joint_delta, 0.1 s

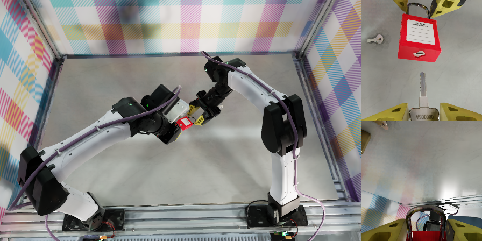R joints 25 118 101 -72 -41 74, 316 -36 142, -27 60 -75, -77 -60 -20, 29. L joints -48 83 76 -55 0 -4, 237 42 199, 30 -34 -89, -70 -72 4, 22. Camera -174 22 948, 51 -1 -86, -2 -100 0

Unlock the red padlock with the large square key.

R500500500500500500471 L503503503496503501489
